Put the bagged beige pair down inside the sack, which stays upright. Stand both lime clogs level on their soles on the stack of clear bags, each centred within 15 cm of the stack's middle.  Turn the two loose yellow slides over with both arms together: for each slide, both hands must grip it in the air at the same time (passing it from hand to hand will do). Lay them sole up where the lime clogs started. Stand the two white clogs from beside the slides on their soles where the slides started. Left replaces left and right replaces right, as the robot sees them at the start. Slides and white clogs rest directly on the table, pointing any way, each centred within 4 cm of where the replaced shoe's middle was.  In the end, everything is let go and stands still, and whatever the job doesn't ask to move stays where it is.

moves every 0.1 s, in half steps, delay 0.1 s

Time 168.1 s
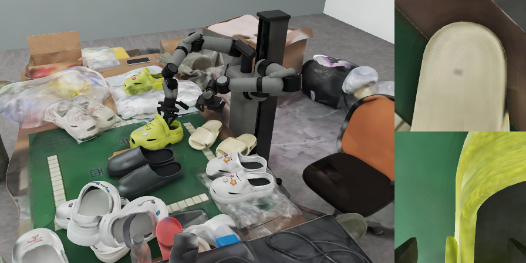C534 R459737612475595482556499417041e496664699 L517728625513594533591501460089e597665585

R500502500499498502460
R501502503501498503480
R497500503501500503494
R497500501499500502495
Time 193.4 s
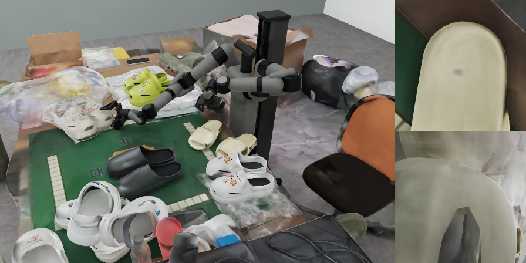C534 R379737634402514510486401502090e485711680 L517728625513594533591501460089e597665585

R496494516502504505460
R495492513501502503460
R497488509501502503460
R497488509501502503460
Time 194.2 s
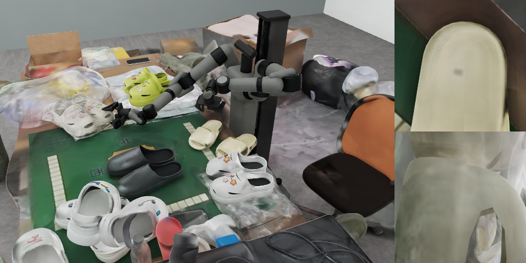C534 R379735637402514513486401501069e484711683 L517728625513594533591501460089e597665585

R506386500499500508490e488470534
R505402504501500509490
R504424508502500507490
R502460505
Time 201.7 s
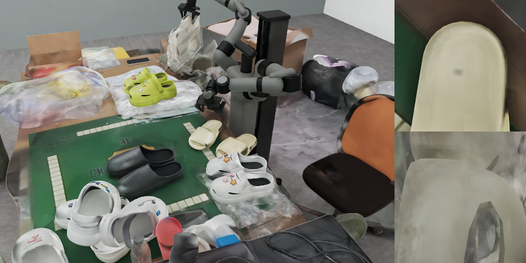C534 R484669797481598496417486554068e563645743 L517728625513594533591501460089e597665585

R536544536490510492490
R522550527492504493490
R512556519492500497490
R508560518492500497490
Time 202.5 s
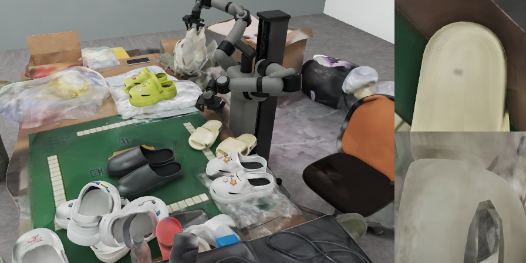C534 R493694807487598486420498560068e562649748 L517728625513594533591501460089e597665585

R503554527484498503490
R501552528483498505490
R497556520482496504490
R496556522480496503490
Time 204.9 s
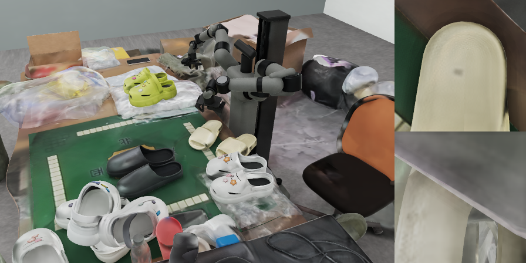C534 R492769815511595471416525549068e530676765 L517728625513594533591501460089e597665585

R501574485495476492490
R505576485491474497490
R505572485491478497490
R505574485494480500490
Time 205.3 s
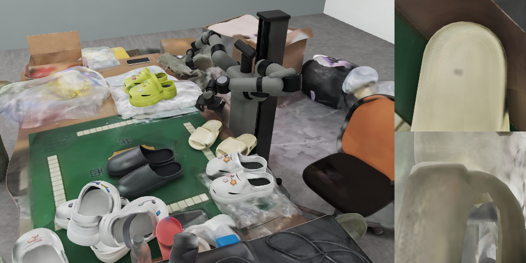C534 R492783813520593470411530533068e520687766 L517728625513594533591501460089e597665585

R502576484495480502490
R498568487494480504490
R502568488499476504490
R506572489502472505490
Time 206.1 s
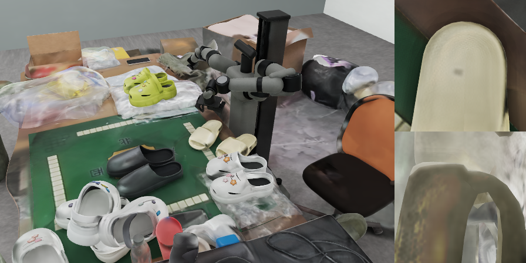C534 R488807808519595476402521505068e511708764 L517728625513594533591501460089e597665585

R507534492500484500490e494528498
R510524497500490500490
R511520498501492498490
R511518500501492498490
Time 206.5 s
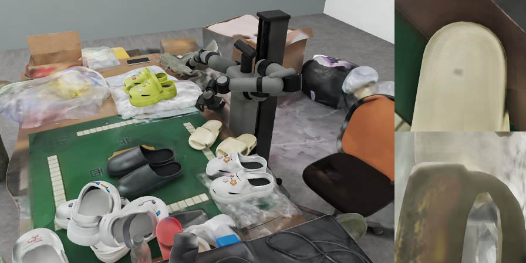C534 R487813807519596479402519497068e509713762 L517728625513594533591501460089e597665585

R509516499499492497490
R505514498
R510514497499494497490
R513514498499494497490
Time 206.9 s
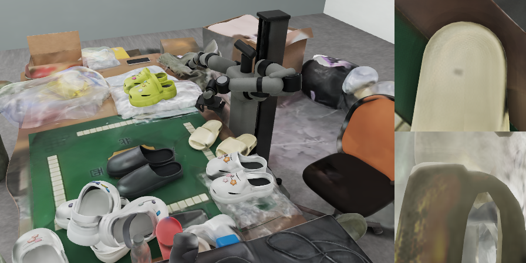C534 R486815806520596480402519493068e508717761 L517728625513594533591501460089e597665585

R511512498498494499490
R511508500
R513504500
R512500502e505494504
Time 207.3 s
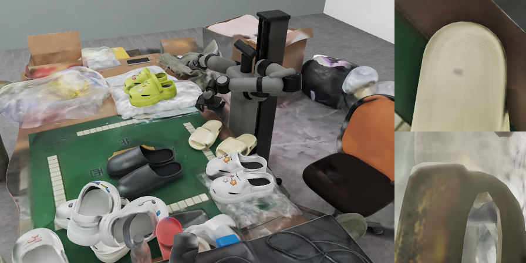C534 R486817806519596480402517491068e507719761 L517728625513594533591501460089e597665585

R515500501e505492504
R516498508
R510498508
R509500505
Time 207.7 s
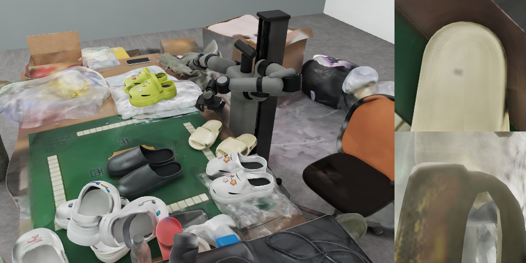C534 R487817806520596480402518490068e508719761 L517728625513594533591501460089e597665585

R504500499
hold
hold
hold
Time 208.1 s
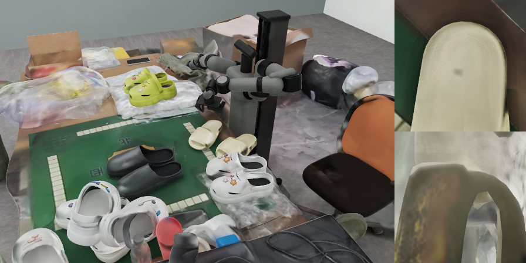C534 R487817807520596480402518491068e508719761 L517728625513594533591501460089e597665585

hold
hold
hold
R500500500501500498524 L510522519503502499500
R500502500501500498524 L521542535505506498500
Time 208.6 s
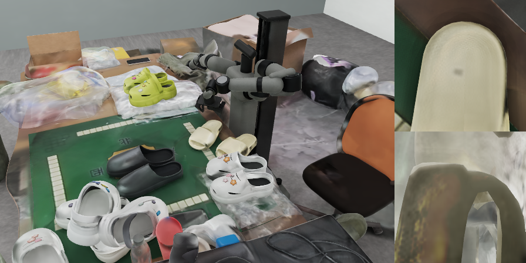C534 R488817807520596481402519491069e508719761 L517729625513594533591502459089e596666585

R499500497500500500521 L532556546508508496500
R498502495499500502505 L531556543508508496500
R497502497 L523546536505506498500
R499482502498512499500 L518544528505504498500
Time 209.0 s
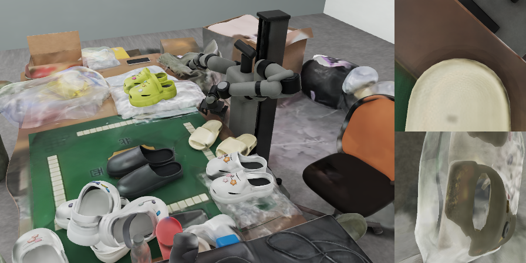C534 R488816807521596481402520490090e508716762 L523739634517592536589501455089e594667584

R505458504498522495500 L513546524503504497500e478494503
R515434516499528491500 L509548512e475492504
R511420521498532493500 L496536499
R509440516499524496500 L489520494498502506500
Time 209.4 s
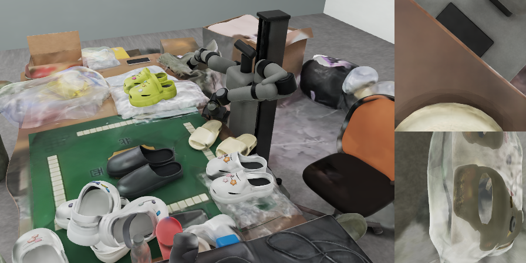C534 R489806808520595474403522508090e511708764 L524748637519591537589500453089e590667584

R512444515500520494500 L493514489
R511436510499524491500 L493508485
R510436508500524494500 L490504481
R510428519504524495500 L495502492502500501460
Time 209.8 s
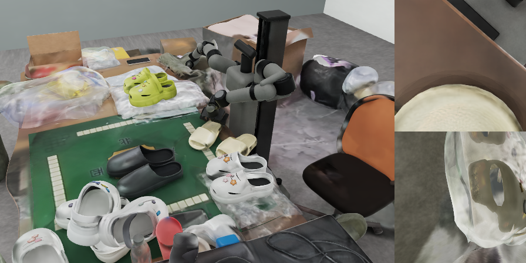C534 R490794811520594471406527523090e515696766 L523750634519591537589501454089e589667583

R509426516504524495500 L499502497500500500460
R506424513506524496500 L500500500500502500460e497490509
R507450509503514497500 L500500500500502500460e497490509
R507450509501512503500 L498498499499500502460
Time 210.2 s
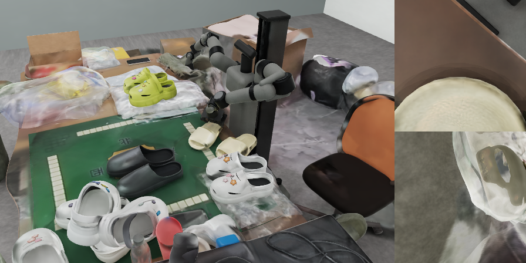C534 R491780814517594471411528537090e522685766 L523751634519591537588500453076e588666583

R512442507499516502500
R508426507499522504500
R507446511501516504500
R507450505500512506500
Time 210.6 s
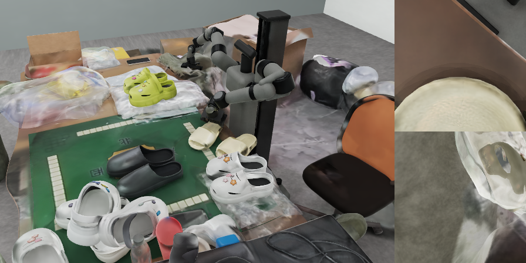C534 R493769816513595470416526547090e528677765 L523750634519591537588501453076e588666584

R505444498497512509500
R504428499497516514500
R505446508501512509500
R504446506507502505500e524466487
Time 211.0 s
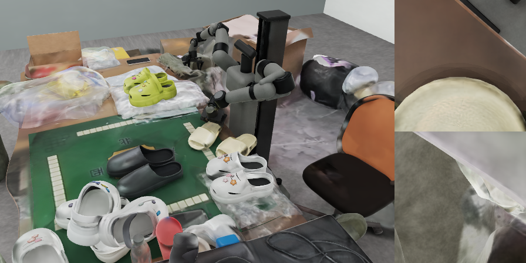C534 R494757817503595469418521554090e535670764 L523750634518591537588501453076e588666584

R498444493508494503500e527460484
R504434495512492502500 Le495490507
R517456506511498500500 Le495490509
R507432505516492504500 L497474497495500502490
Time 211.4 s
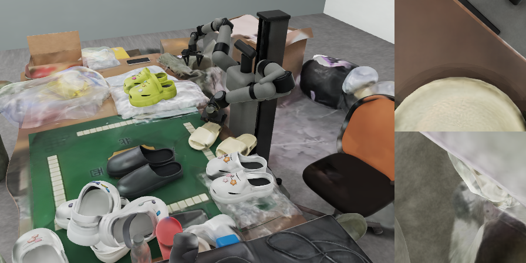C534 R492745815501597474415515551090e541663761 L523750634518591537589501453076e590665585

R500410494520482503500 L494446494492500505490
R489390477519474511461 L491418488488500509490
R501390475518476515461 L490406486485498512490
R502414458508476520474 L494422487488496510490
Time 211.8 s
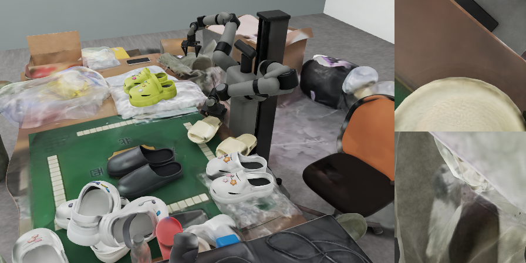C534 R489726811498599486408503539057e551656756 L522737632515594531588502453076e595663588

R495436443497474525495 L495440492491498507490
R492450435490474528500 L472454490503496510490
R488456434487474529500 L444454490511496517490
R491466442487480525500 L433456486517494519490
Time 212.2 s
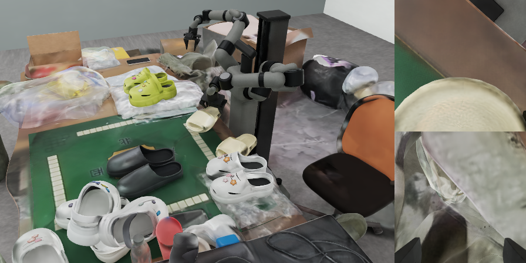C534 R487714800482597481403487521050e562653752 L516726630506595531589509455076e598662590

R492472450488484521500 L436460494517496517490
R495476456489484517500e521500490 L438460495517498517490
R498486470493488512500e509496493 L458472498511500510490
R497486467493490512500 L458474498512498513490
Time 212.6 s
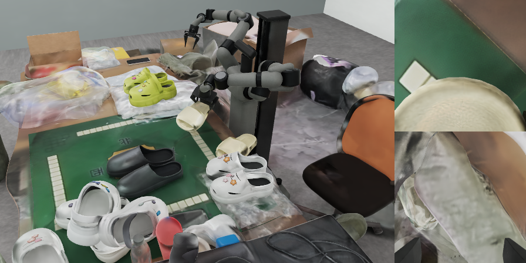C534 R485708791473592473404476512050e567654751 L505719628495591540588523459076e594662588

R494480457490486516500 L446466497517498517490
R492474452489484519500 L437460492518496519490
R492470450490482522500 L436464494520496520490
R491470443489480524500 L437464496523496523490
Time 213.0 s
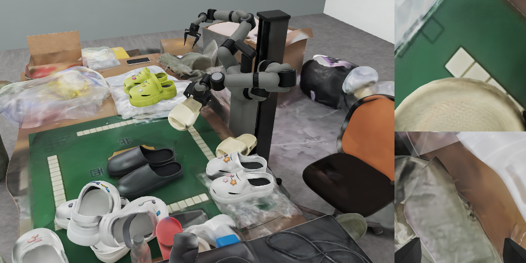C534 R483703783466587465406466505050e571655751 L494712627482585550585539464076e590662586

R493476455489484519500 L450470497518498519490
R492474452488484521500 L455476496519498518490
R490470441487480523500 L446472497523496523490
R490476452489484517500 L458480498517496517490
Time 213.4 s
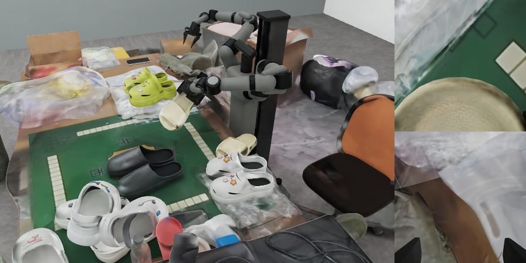C534 R482697773459579454412452496050e575657751 L483706625469573561578556474076e586663584

R490480452489484517500 L467484498515498516490
R488478438486480521500 L460478500520498522490
R488480440487482519500 L463482495517498519490
R488484440488484517500 L465488496515498516490
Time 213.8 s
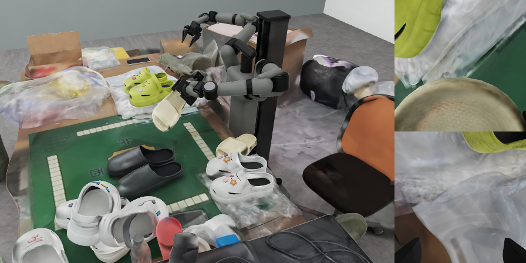C534 R480692764456571445419442491050e577659752 L477703624459560568572568483076e582664582

R489482432485480518500 L462482499518498521490
R489484432486480516500 L465482498518498519490
R487486431486482514500 L465486496517498519490
R487488425486480516500 L463482497518496521490
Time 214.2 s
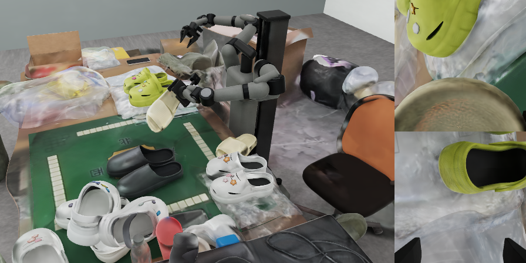C534 R477689752455561435427433487050e577661753 L470700623450546574562578493076e578667580

R489490424486478516500 L462482499518496519490
R489492426485480512500 L464486500517498517490
R488492423485480512500 L465484498517498519490
R489494419484478514500 L464482500518498519490
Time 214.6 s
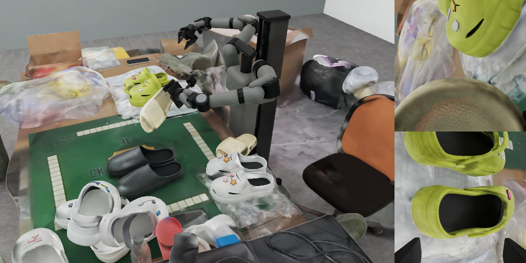C534 R475685737459549424436425486050e576662755 L463696622443529576551586505076e573669578

R495500449491486507500 L478488501510500512490
R495500449491486507500 L478490501510500512490
R492498435488484510500 L472484501514498516490
R490498416487478512500 L465482498517498519490
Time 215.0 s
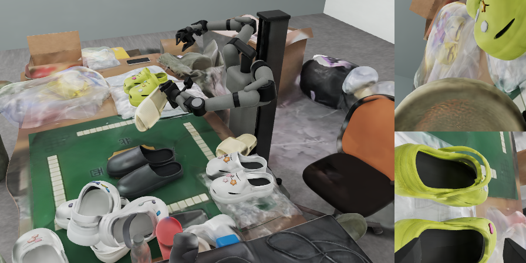C534 R472684726463541417443419486050e572663758 L457694621439516577542590514076e568672577

R495500443491484507500 L480492503510500512490
R496498445491486507500 L484492503508500507490
R492496433488484509500 L484490503507500509490
R492498416486478510500 L482484502510500512490
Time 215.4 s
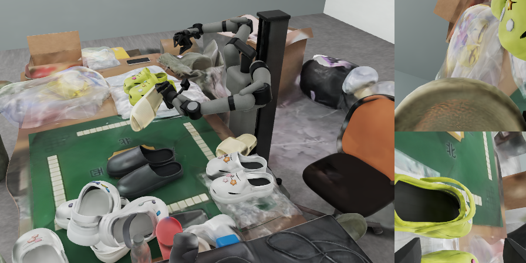C534 R470683715469533411449415486050e567664760 L453692620437507577535592520076e564675576

R497500444489484507500 L490494503506500506490
R498498446490486505500 L495496502
R496498435486486503500 L497494503
R494500417484484503500 L497494503
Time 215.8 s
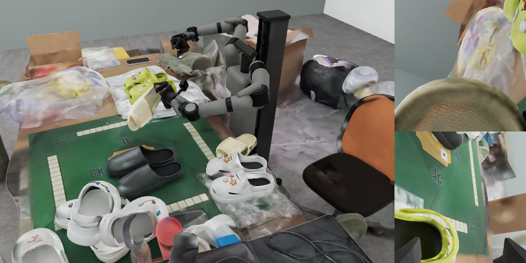C534 R469682703476524406455411489050e560665763 L452692620436503577533592523076e562676576

R495504443489490500500 L499494504
R494506447489494494500 L499494502
R491506437484496490500 L499494502
R493508419481492487500 L499496502
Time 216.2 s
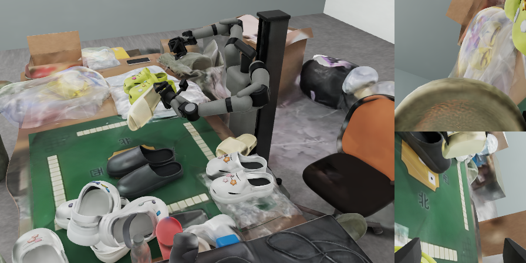C534 R467681691481515403454411495050e553666764 L452692620436503577532592523076e562676576

R498510448489494490500
R497512450488500481500
R492512440482506472500
R497514431479506465500
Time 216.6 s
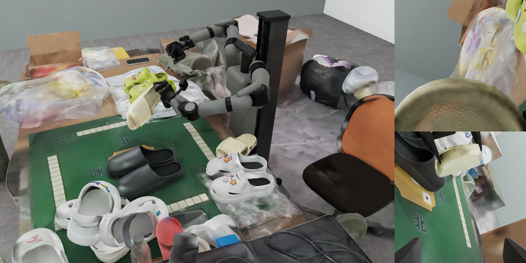C534 R465682680482508402444417503050e547667765 L452691621437503577532592523076e562676576

R497516439481508463500
R495514445481510463500
R497514444481508463500
R498516442481508463500
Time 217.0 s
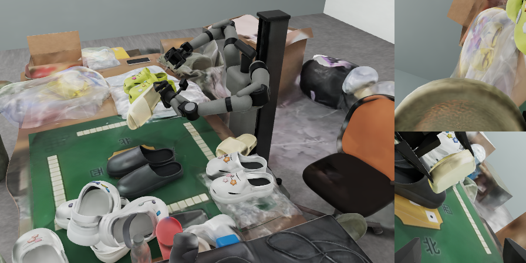C534 R464684668477500403427434517050e542668765 L452691621437503577532592523076e562676576

R497516444483508464500
R498516442483508464500
R498516442481510463500
R500518441482508462500
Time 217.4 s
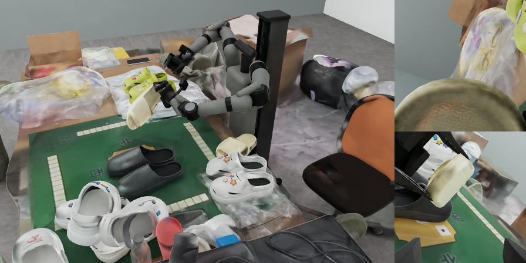C534 R462687656468494405414459531050e533671764 L452691621437503577532592523076e562676576

R500518442484508462500
R498518442483508464500
R500516441483508464500
R500516441483506464500e442504466
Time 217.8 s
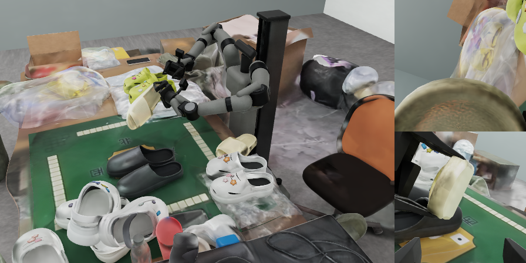C534 R461690647461492408410482540050e524673762 L452691621437503577532592523076e562676576

R503514446484506467500e450498463
R504498461489504483500
R503494467490502486500
R499506472492504482500
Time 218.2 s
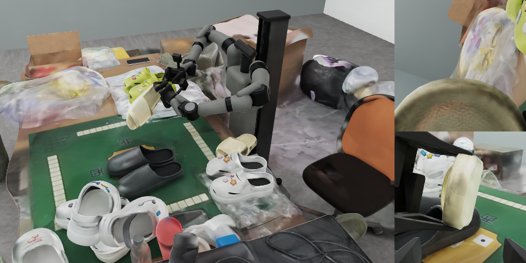C534 R462692639457492410410501543050e515674757 L452691621437503577532592523076e562676576

R499506472491504484500
R499510478492504487500e484488473
R497508484493504489500e492480474
R501498485498502493500
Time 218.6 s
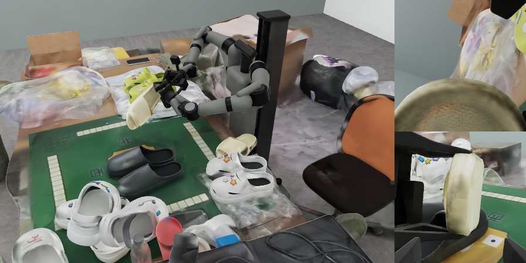C534 R461695635453494412412513546050e511674753 L452691621437503577532592523076e562676576

R504492484496500494500
R498504487496502492500
R498508487495504490500e491486478
R499504491495504492500e499480478
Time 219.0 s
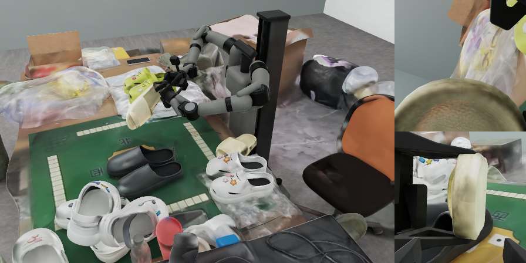C534 R461693632452493413413519546050e510672750 L452691621437503577532592523076e562676576

R503500492
R502496494
hold
hold
